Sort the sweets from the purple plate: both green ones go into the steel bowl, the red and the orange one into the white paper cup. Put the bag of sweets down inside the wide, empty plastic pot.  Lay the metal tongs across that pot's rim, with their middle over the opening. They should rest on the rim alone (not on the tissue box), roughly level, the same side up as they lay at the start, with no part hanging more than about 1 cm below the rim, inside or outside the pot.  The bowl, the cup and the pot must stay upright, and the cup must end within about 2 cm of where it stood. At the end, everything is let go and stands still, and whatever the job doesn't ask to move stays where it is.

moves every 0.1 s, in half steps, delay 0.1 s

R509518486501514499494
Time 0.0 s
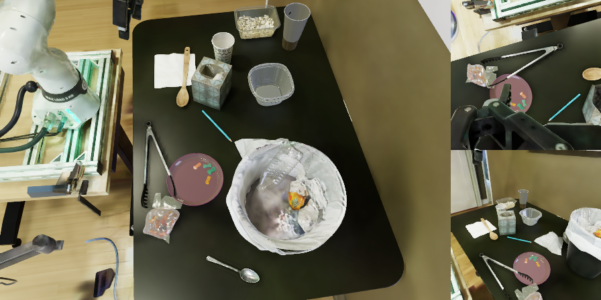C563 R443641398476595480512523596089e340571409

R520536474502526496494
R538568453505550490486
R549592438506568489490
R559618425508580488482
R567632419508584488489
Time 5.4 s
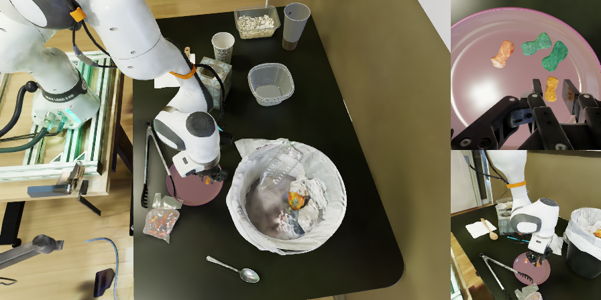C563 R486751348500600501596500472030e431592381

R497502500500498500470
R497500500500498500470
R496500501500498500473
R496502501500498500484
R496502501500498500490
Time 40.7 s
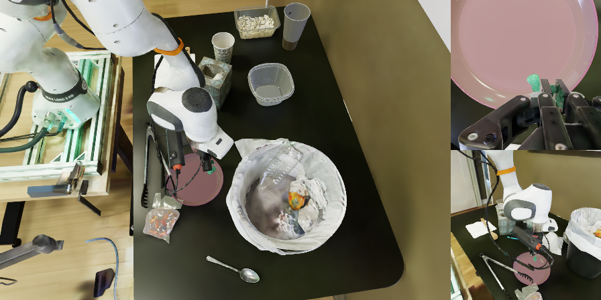C563 R484740359499600500484500599012e423583386

R481486506
R484486506
R488486505
R491486502
R496490501
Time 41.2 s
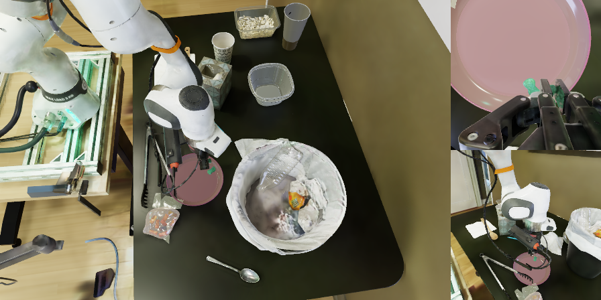C563 R482739359499600500484499599012e422581387

R499496499
hold
R501504499
R503504497
R503504497
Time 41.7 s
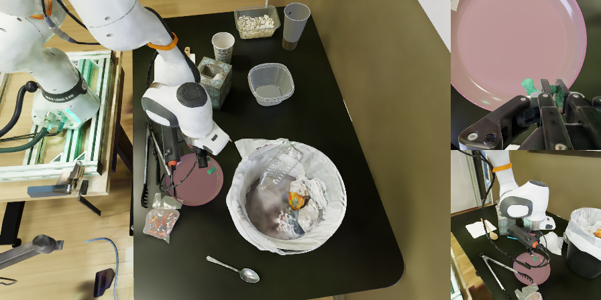C563 R481738360499600500484500599012e421580387

R503504497
R503504497
R503504497
R503504497
R503504497
R503504497
R504504499
R504504499
R504504499
R504504499
R504504499
R504504499
R504502499
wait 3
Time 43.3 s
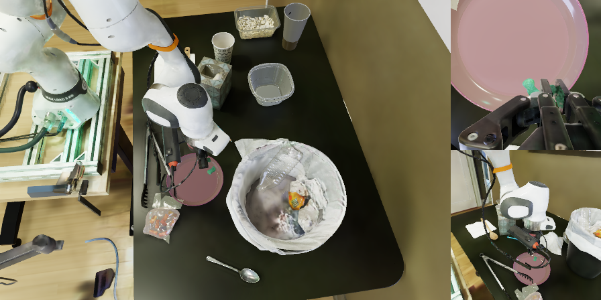C563 R482739359499600500484500599012e421581387

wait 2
R517492507497512497490
R532486515493526495490
R546482521490534495490
R551478524489538497490
R552478526489538497490
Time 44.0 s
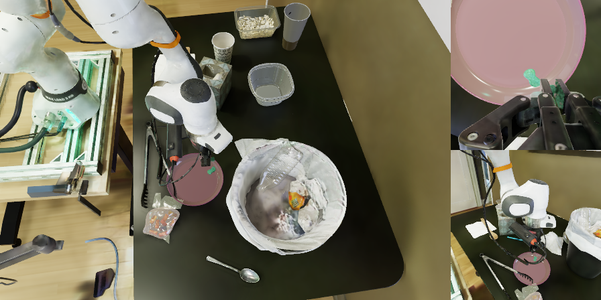C563 R486737361501600497496503600012e422581390

R551478521487540498490
R547480517487542498490
R546482515487544498490
R545484514487544501490
R545484514489544502490
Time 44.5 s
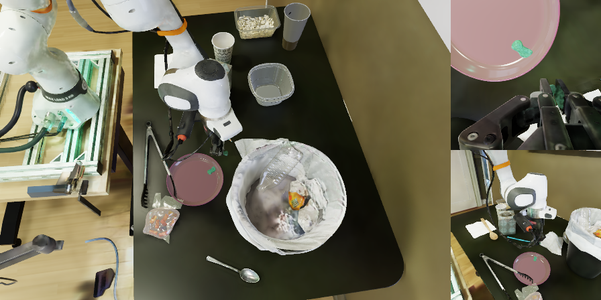C563 R497733365504599488523510597012e425581400

R563478513486558499490
R581474513480572496490
R607470509478582490490
R627470507478584485490
R634476491477586480490
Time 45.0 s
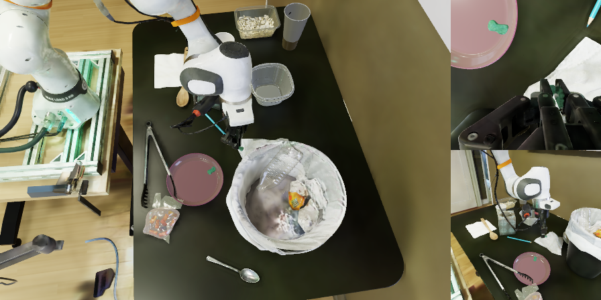C563 R511728368503597478561516578012e430585411

R633484475476588479490
R631494464476588479490
R630504462476586479490
R631514464479578479490
R632522468481572479490
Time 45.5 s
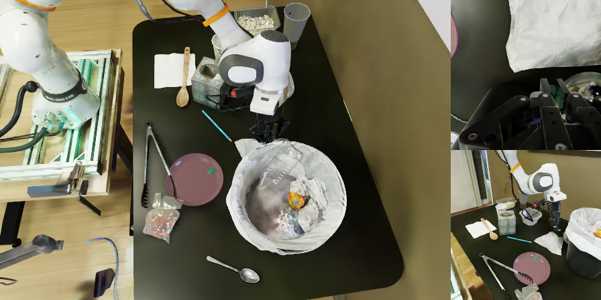C563 R535724363503593462594510532012e440599421

R629528473486560481490
R626532476490550482490
R604532482494538487490
R585528484496530490490
R556520493499520496490
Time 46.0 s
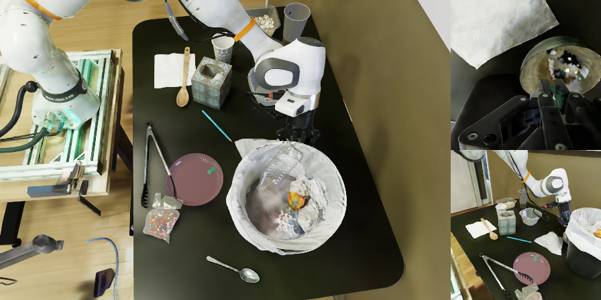C563 R556728358501588453600498498012e451620422

R534510502501512499490
R516502509504506502490
R508498512505504503490
R501494513505504503490
R499494511505504503490
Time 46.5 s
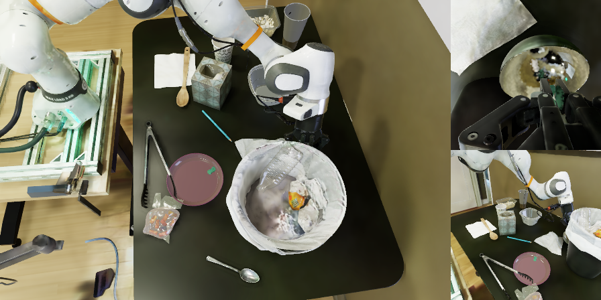C563 R561730356501587452600495493012e453629419

R498496510
R497500505
R497502503
hold
hold
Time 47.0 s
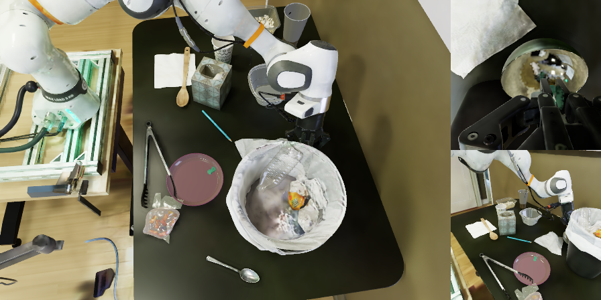C563 R561729357499588453599496490012e454629419

hold
hold
hold
hold
hold
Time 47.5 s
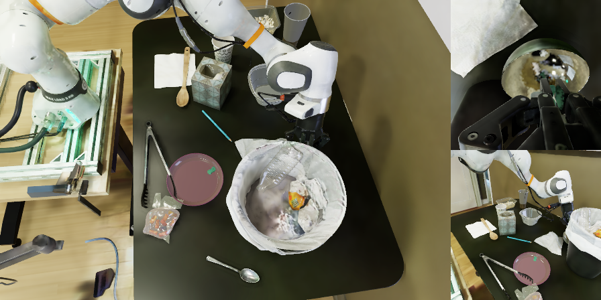C563 R561730357499588453600497491012e454630419

R499518490
R497538481
R495558470
R498572462
R505572463
R512568468
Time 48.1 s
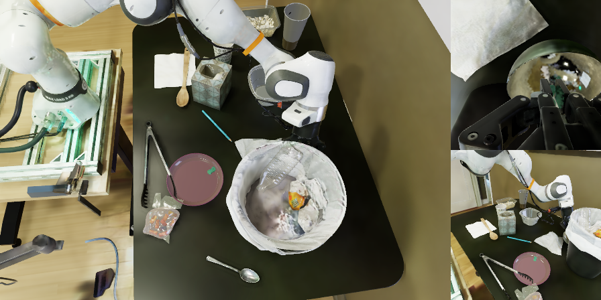C563 R558736353496588453599499490012e454633417

R516556475
R520548480502496496490
R519532488502496496490
R520520495500496494490
R517510501502498493490
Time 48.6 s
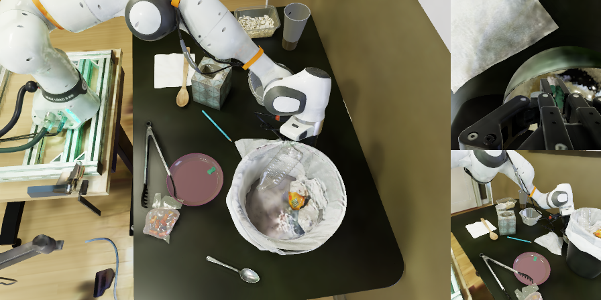C563 R558745348496588452600499490012e456640413

R515506502503498495490
R514504501503498495490
R511504501
R510506499
R506504500
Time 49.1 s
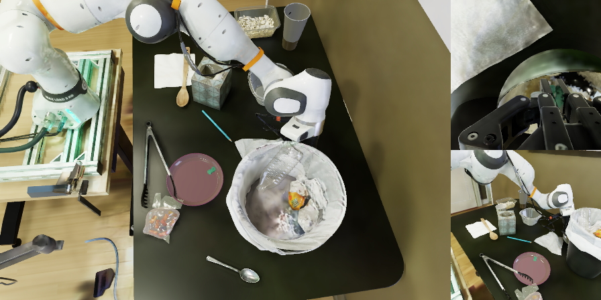C563 R559746348498588453600498491012e456641412

hold
hold
hold
hold
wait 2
R499498499499500501514
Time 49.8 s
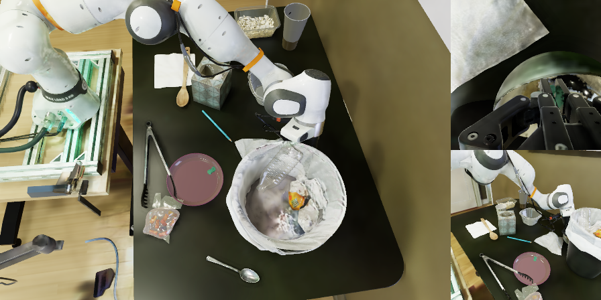C563 R560746349499589454600497491012e456641412

R499496499499500501512
R499496499499500501512
R499496499
R497472511
R497448524
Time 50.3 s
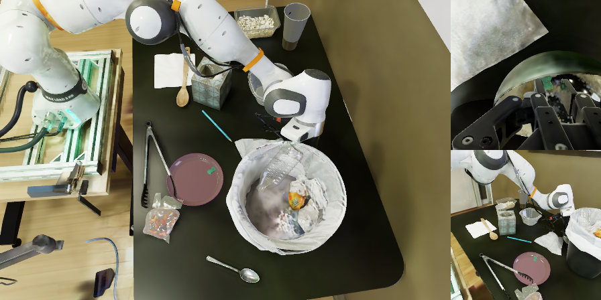C563 R560746349499589454600497492025e456640412

R492418542
R483392556
R430390560500512500500
R382398557500522497500
R324422550505534493500
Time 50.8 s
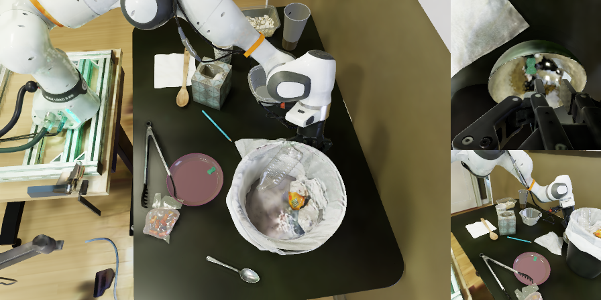C563 R563733355502588452600494493025e454631417

R288444545508540488500
R260470537517550483500
R238492530525558480500
R229516514531560481506
R236524502535558479506
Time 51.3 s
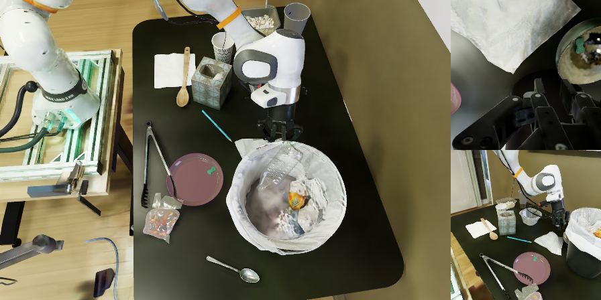C563 R536723360500589455594485470025e442607430

R268524495548558481500
R295522493559560482500
R333516493560554484500
R363510491558546483500
R398500494546534486500
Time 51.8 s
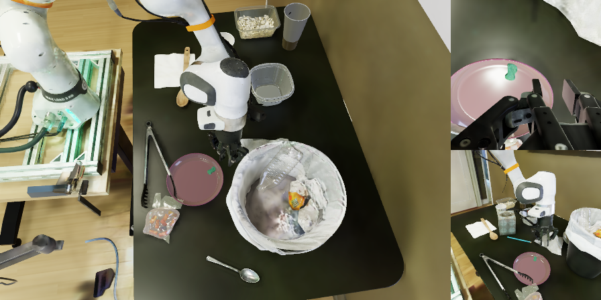C563 R499732354495598481577492437031e433590419

R422498503536526486500
R450494513523518490500
R467494524513512494500
R479494527507508496500
R483496526506506497500
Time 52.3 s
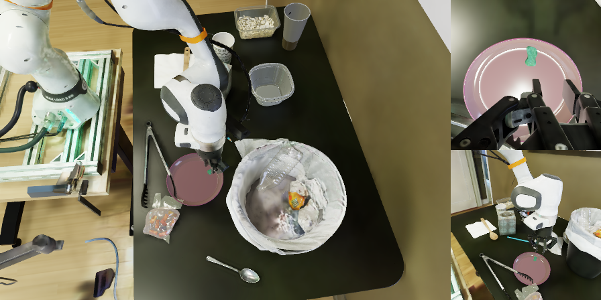C563 R489732351499600498569499428031e429584406

R480496520506506497500
R479496516506508497500
R481494512503506497500
R488494508
R493494504
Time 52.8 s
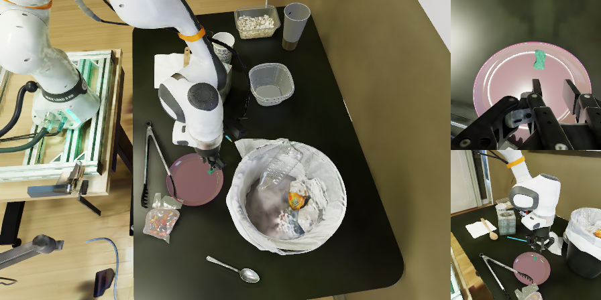C563 R487732353499600500567500426031e428583406

R499496501
hold
hold
R502504496
R500504494
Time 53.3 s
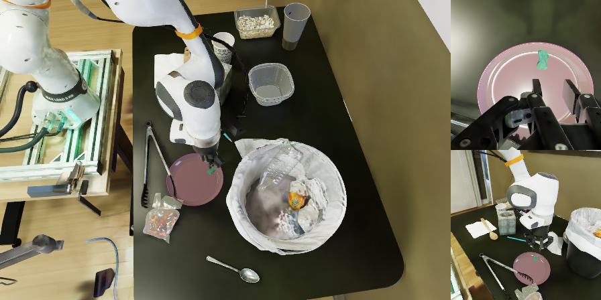C563 R487731355500600500567500426031e426581406

R500504494
R500504494
R500504494
R500504497
R500504497
R500504497
R500504497
R501504499
hold
R504500499
R504500499
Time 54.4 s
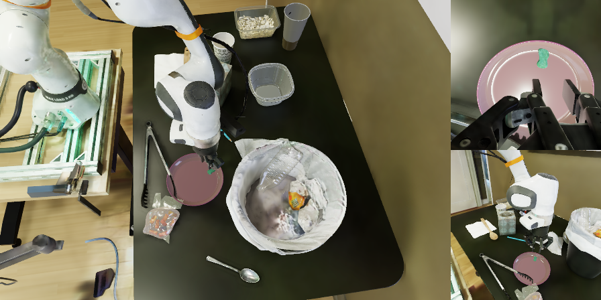C563 R486732354500600500567500426031e427582406

R504498499
R503500497
R506524500
R508548503
R508568506
R507580505501500501500
R506574500
R507560496
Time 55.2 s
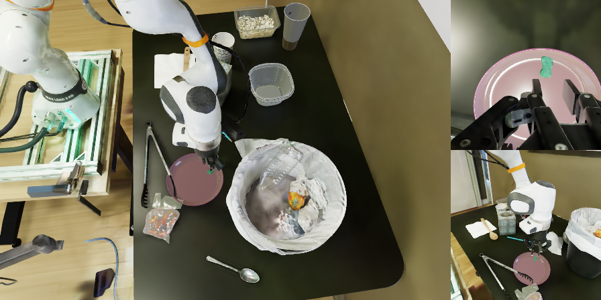C563 R487740356500600499567500425031e431586406

R509548495
R509540498
R508536500
R508536500
R508526500
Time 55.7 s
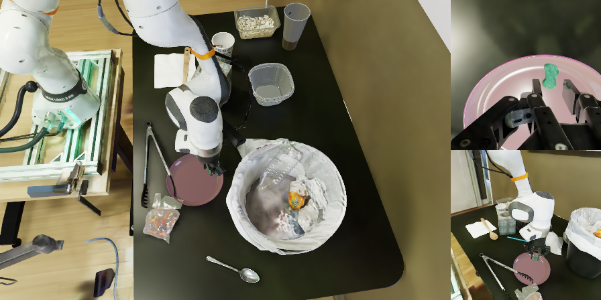C563 R487748355499600499566500425031e437593405

R507516499
R506508500
R507502502
R504500502
hold
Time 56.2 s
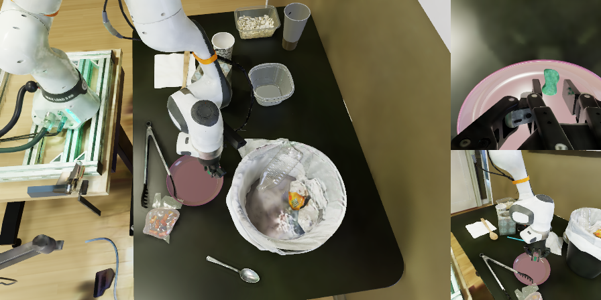C563 R488751355499600500567500425031e439595404

hold
hold
R500498503
R500498503
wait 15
R499500501500500500470
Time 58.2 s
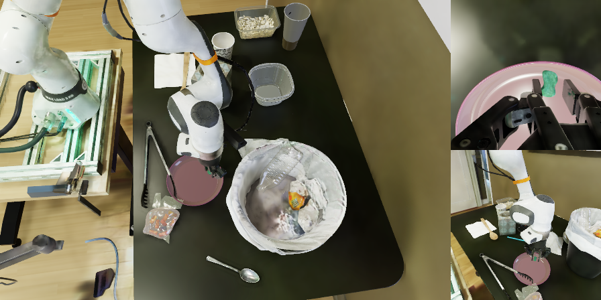C563 R488751355500600500567500426031e439595403

R497500503500500500470
R497500503500500500473
R496500501500500500483
R496500501500500500487
R496500501500500500487
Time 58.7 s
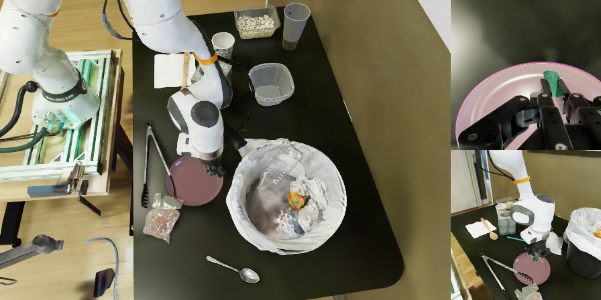C563 R488751355500600500567500425013e439594403

R497490500500500500487
R497478500
R499458499
R499440499
R497430500
R493428504
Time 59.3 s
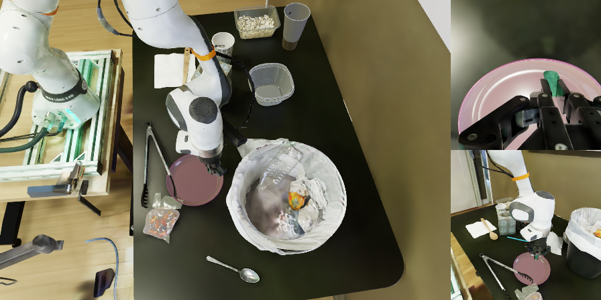C563 R489746355502600499567498426013e436592404

R490448504503502506490
R488468505503504506490
R489486502503504506490
R489496499501504507490
R490498498500502506490
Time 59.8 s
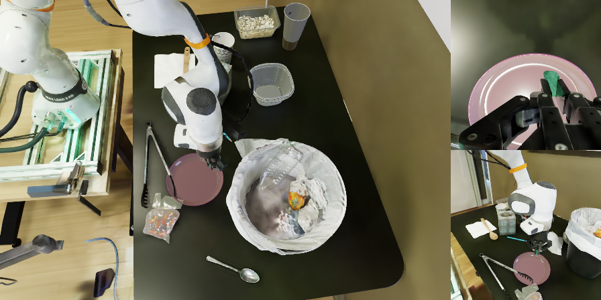C563 R489739355502600500567499426013e431586405

R493498498500502506490
R496498498
hold
hold
hold
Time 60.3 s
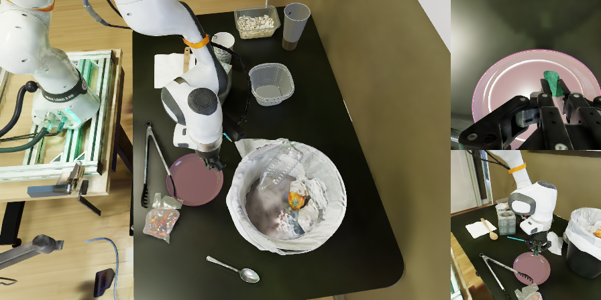C563 R487739355500600500567500425013e431586406

hold
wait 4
R526488509493490501490
R549478516489482502490
R592460531474466504490
R624450540466452507490
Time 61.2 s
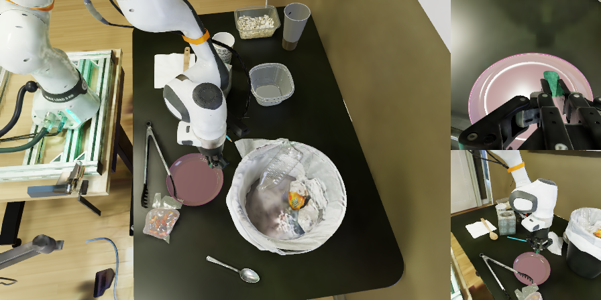C563 R491736356499600496571498430013e431586408

R654448540461446508490
R668456532460446512490
R681472507460448515490
R689488484458448519490
R687506467458450519490
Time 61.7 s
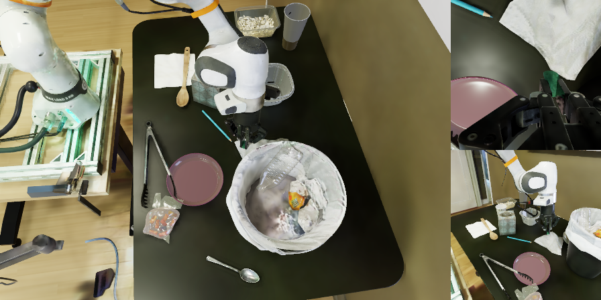C563 R518723365499597476591490459013e433590421

R684522459461452519490
R672542459471460518490
R664556458478466517490
R646574456486472515490
R631588458491476514490
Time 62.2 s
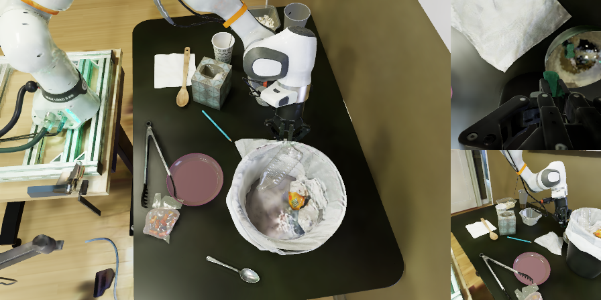C563 R545720361499591457598492480013e445607425

R596606457495480510490
R568618459498484507490
R542620463500488506490
R527614470503490506490
R521600479504490504490
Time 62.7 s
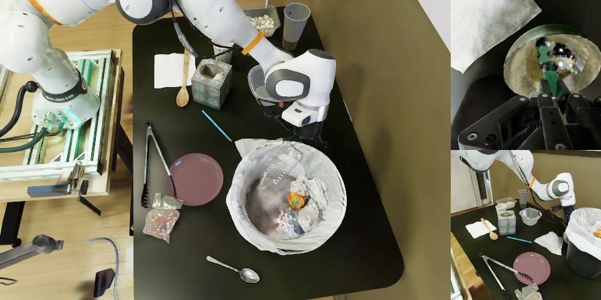C563 R559733351498588452599495487013e454630415

R516590485505492503490
R514570495505492503490
R512554505507492502490
R512544511507492502490
R509538513507492502490
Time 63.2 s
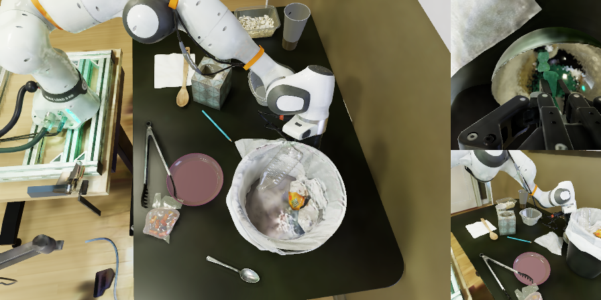C563 R561741346498587451599496488013e456638410

R506538513507494502490
R504540513507494502490
R502536509505494503490
R503526506504496502490
R505514503
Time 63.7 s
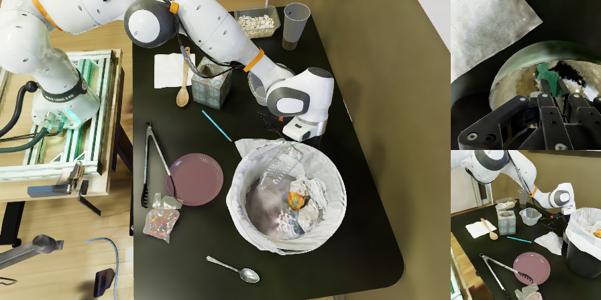C563 R561744347498588452599497490013e456640410

R505504503
R503498503
R500496503
R499496501
R496498501
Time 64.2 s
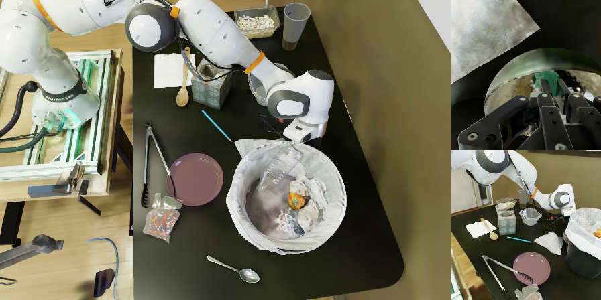C563 R562746348499588453600497491013e456642408

R496498501
R496498501
R496498501
R496498501
R496498501
R496498501
R496498501
R494498500
R494498500
R496498501
R497498500
R497496500
R497496500
R497496500500500500514
R499494501500500500512
R500496500500500500512
hold
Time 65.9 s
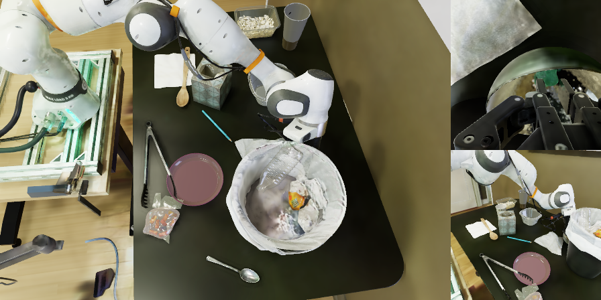C563 R562746348498589454600497491023e456642409

R499476511
R500452524
R496422541
R491400553
R450402561501492507500
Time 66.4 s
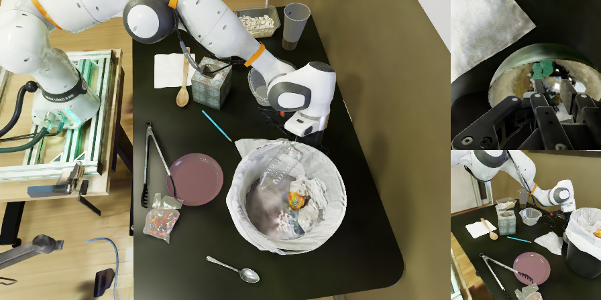C563 R563739351499589454600496491025e455636412

R411414563502484511500
R362436562503472516500
R335454561506462516500
R321476555514446519487
R302500545523434525487
